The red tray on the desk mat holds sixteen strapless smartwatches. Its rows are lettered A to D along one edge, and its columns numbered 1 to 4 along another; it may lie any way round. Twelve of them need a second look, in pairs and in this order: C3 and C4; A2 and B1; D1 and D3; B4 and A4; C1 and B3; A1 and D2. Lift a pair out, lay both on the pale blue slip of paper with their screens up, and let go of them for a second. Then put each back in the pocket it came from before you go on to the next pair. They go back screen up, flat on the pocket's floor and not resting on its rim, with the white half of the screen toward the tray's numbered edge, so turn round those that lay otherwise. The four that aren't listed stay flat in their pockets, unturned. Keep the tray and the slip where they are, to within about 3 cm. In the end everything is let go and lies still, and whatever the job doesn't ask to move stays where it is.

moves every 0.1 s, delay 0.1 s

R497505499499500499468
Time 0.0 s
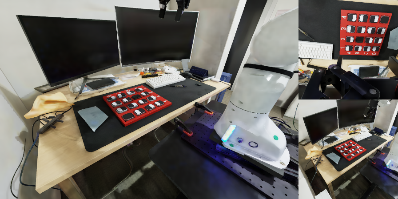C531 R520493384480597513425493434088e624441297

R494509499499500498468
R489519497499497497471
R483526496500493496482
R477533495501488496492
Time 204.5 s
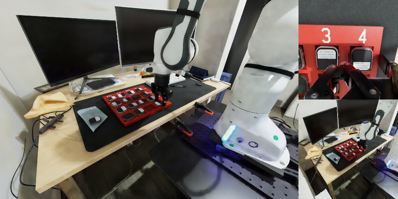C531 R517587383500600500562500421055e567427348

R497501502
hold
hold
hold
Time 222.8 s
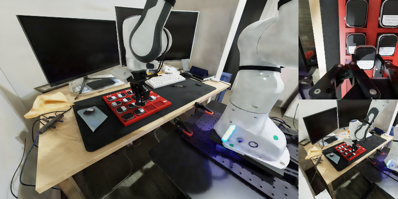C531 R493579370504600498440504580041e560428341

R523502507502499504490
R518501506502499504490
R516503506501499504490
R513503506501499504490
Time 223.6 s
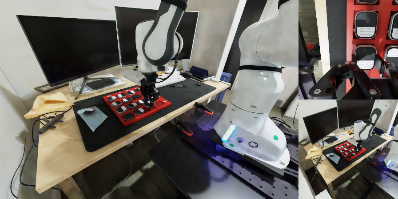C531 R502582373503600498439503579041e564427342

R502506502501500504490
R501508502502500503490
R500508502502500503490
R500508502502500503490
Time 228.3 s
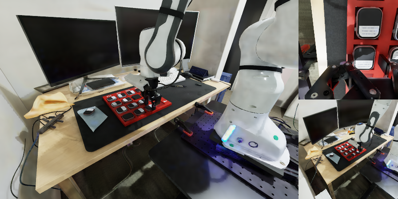C531 R503587374500600500438500578056e559428343

R484475496499498501500
R472475493499495501510
R465477491499494501510
R460482490499491501507
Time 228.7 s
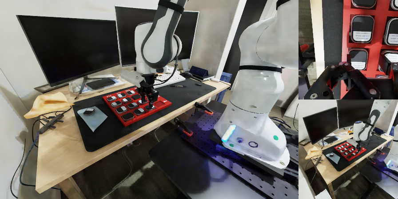C531 R498583374501600500435500576062e561428342

R457487490499490500500
R456492491500489500500
R455496492500489500500
R455500492499489499500
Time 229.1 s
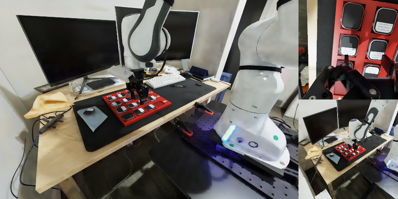C531 R485578372499600501429499570066e559428341

R454502492499488499500
R453503491499488499500
R452503491499489499500
R452504491498489499500
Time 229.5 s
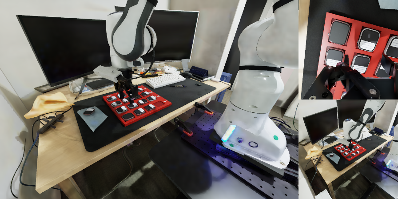C531 R473577370500600501421499562066e552431340

R451504491498489499500
R451505491498488500500
R451506491498488500500
R452507491498489500500
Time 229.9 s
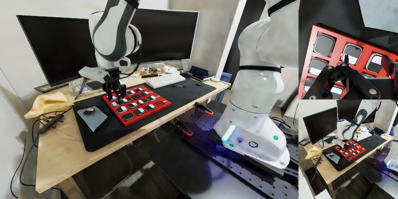C531 R461577369500600501416499554066e545435340

R452508491498489499500
R451509492498489499500
R450510492498489499500
R450511492498488500500
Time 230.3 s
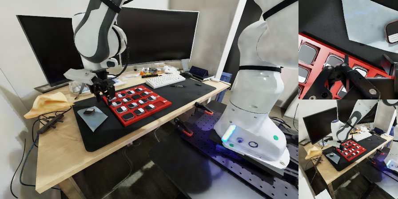C531 R446578367500600501410500543066e536441340

R453513493498489500500
R464511495498492500500
R469512496498492499500
R473512497498491499500
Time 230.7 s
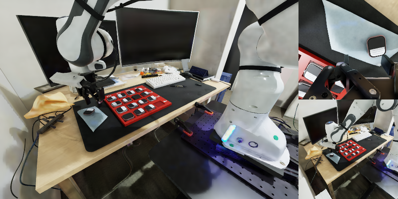C531 R434580365500600501406500535066e529448340

R478510497498492500500
R482511498498491500500
R486512498498491500500
R490510498498492500500
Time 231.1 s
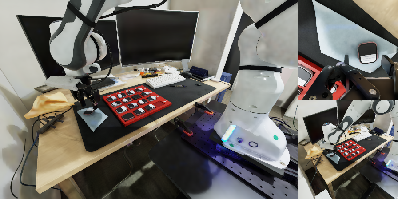C531 R429583365500600501404500528066e524452341

R493510499499492500500
R495510499499491500500
R497508500499491500500
R497507500499492500500
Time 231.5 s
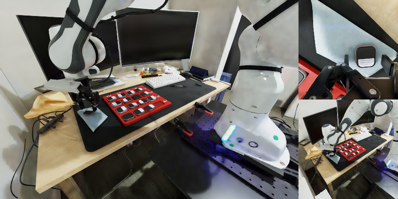C531 R427586364501600501402501521066e523455342

R497507500499492500500
R496506500499493501500
R496506500499494501500
R496505500499496501500
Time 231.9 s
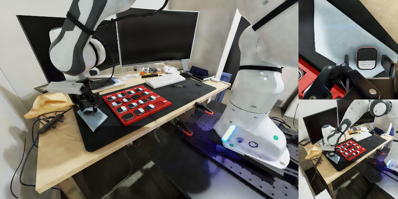C531 R428588364502600500401501515066e522456342

R496504500499497501500
R496503500
R496502500
R496502500
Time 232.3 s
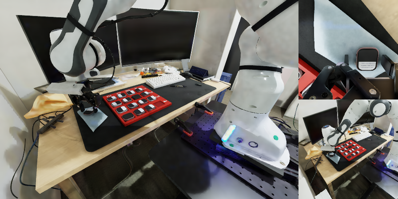C531 R428589364502600500401502514066e522456342

R496501500
R497501500
R498501500
R498501500
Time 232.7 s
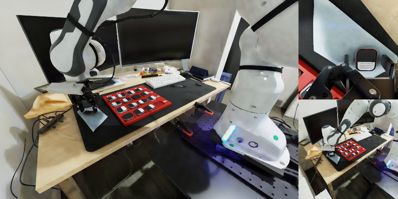C531 R427589364501600499401502513066e521457343

hold
hold
hold
hold
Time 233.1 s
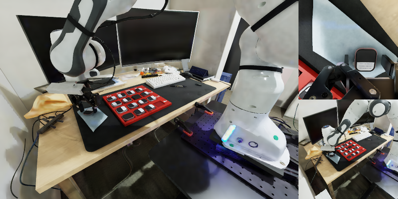C531 R427589364501600499401501512066e521457343

hold
hold
R501500500500500500461
R501500500500500500461
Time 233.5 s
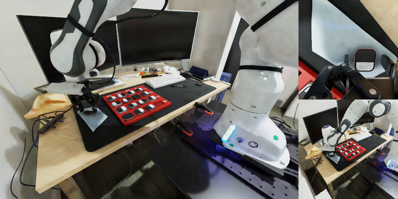C531 R426589364501600499401501512065e521457343

R501500500500500500465
R501500500500500500475
R501500500500500500486
R501500500500500500487
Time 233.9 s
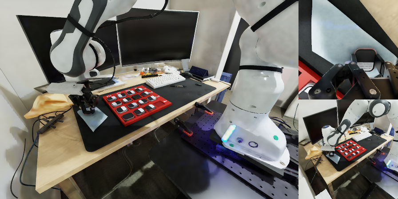C531 R426589364501600499401501512040e521457343

R501500500500500500487
R501500500500500500487
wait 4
R501494500
R501489500
R507480502500502500490
R514472503500504500490
R528469506500507500490
R541469509500509499490
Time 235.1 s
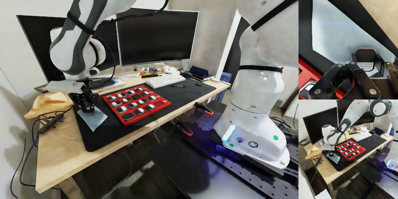C531 R427587365500600500401500513040e523455343

R551474510500511499490
R556477510500513500490
R558481509500514500490
R558483508500514500490
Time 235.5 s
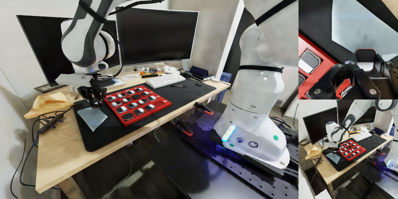C531 R438582369501600500402501520040e530447343

R558484507499514500490
R557485507499514501490
R556486507499514501490
R556487507499514501490
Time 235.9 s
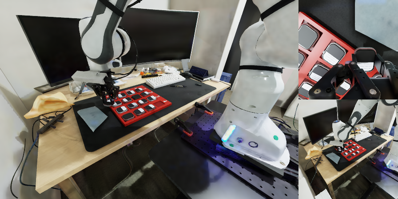C531 R453580372501600500404501529040e538440343

R556487507499514501490
R555488508499514501490
R554488508499514501490
R554489508499515502490
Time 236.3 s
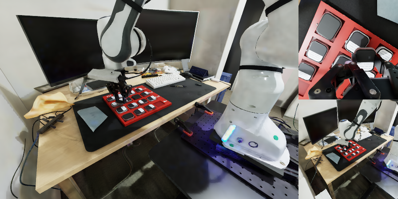C531 R468579374502600500408502539040e546434343

R553490508499515502490
R553490508500514502490
R553491508500514501490
R552492508500514501490
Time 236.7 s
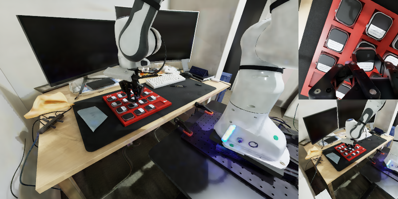C531 R483579377501600500413501549040e554430343

R552493509500514501490
R551494510500513502490
R551495510500513502490
R547496509500513502490
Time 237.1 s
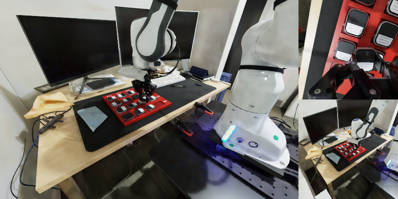C531 R497580380502600500418502558040e562427344

R536495505500511501490
R530496504500511501490
R524497503500511502490
R519497503500509502490
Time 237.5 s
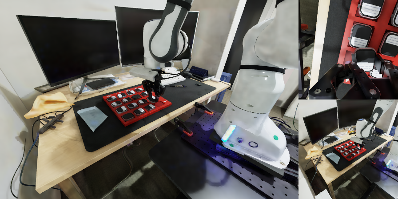C531 R509581382502600499423502564040e568426344

R517499504500510502490
R514499503500510501490
R511499503500510501490
R508500502500510501490
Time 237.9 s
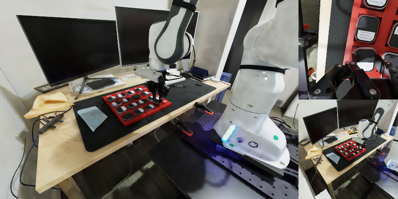C531 R513582382501600499428501569040e569426345

R506502502500511501490
R504501502500510501490
R503502502500510501490
R501504503500510501490
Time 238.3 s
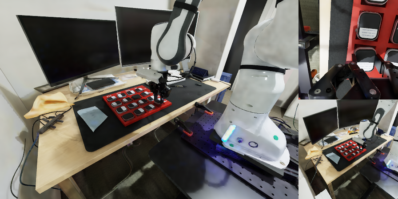C531 R515583382501600499432501573040e569426345

R501504503500510501490
R501505503500509500490
R500504502500507500490
R500503502500506500490
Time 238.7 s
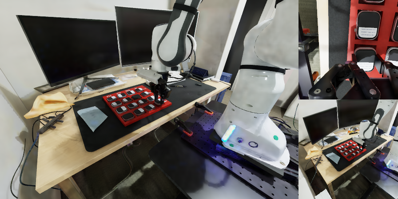C531 R516584382500600500435500576040e568426345

R499502502500505500490
R499501502500505500490
R498501502500505500490
R498501502500505500490
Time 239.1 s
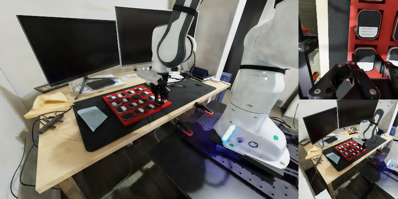C531 R516585383500600500436500577040e568426345

R498500501500504500490
R498500501
R498500501
R498500501
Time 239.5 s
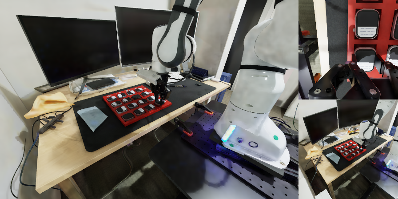C531 R516585383500600500439500579040e567426346

hold
hold
hold
hold
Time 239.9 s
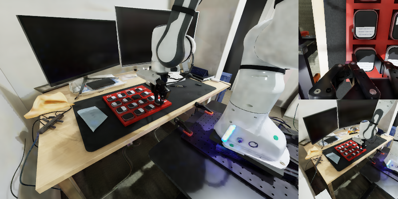C531 R515585383500600500439500579040e567426346

hold
R501501499
R501502499
R500503499
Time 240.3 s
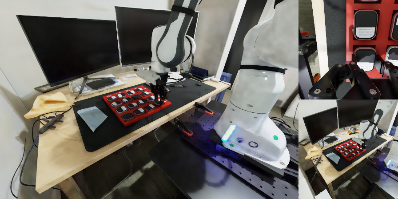C531 R515585383500600500439500579040e567426346

R500503499
R499503500
R498503501
R498503501
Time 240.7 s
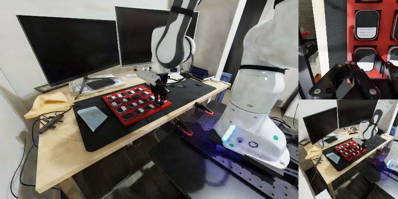C531 R515586383501600499440501580040e566427346

R498503501
R499503500
R499503500
R499502500
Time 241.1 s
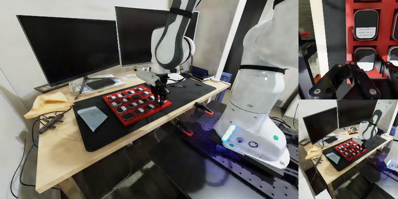C531 R515587383501600500441501581040e565427346

R499502499500497501490
R499501499500497501490
R499501499500497501490
hold
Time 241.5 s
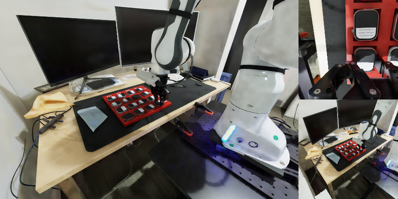C531 R515587383501600500440501580040e564427346

hold
hold
R502499501
R502499501
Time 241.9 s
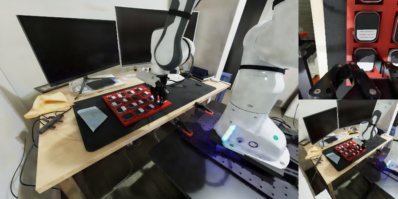C531 R515587382500600500439500579040e564427346

R502499501
hold
hold
hold
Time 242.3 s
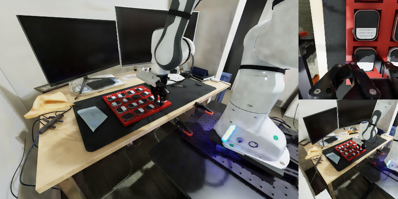C531 R515587383500600500439500579040e564427346

hold
R500499499500500500516
R500499499500500500516
R500499499500500500516
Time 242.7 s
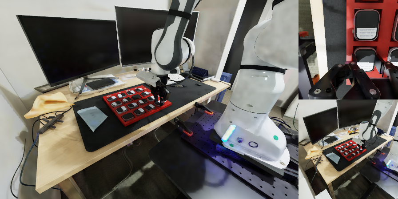C531 R515587383500600500439500579045e564427346

R500499499500500500507
hold
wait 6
R500494500
R500489500
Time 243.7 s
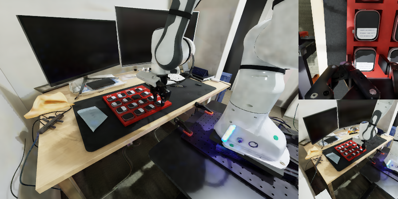C531 R515587383500600500439500579056e564427346

R494481502
R489476505
R477475509
R467477513
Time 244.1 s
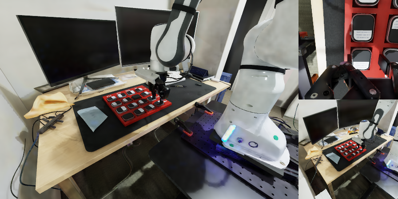C531 R513583383499600501438499578056e568426345

R459483516
R454489516499501497500
R451496514498502497500
R449502514498502497500
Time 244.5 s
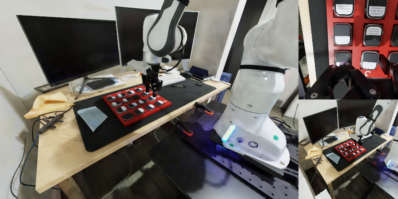C531 R502575388497600501438497578056e569426345

R448507514498502496500
R448510514498501496500
R447513515498500496500
R446514515498500496500
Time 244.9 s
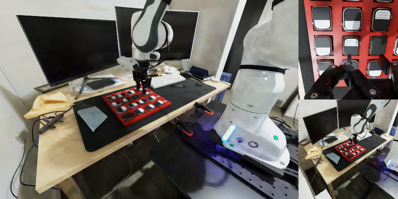C531 R489573393497600502439497579056e561428346

R446516515498500496500
R446517514497500496500
R447519514497500496500
R449521513497500496500
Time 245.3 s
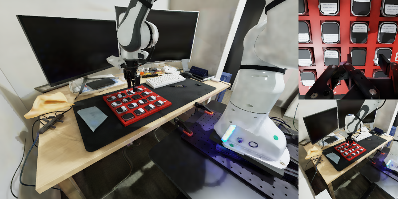C531 R476574399497600502439497579056e551433348

R460520510497500497500
R466522508497500497500
R471523506497500497500
R477520503497500497500
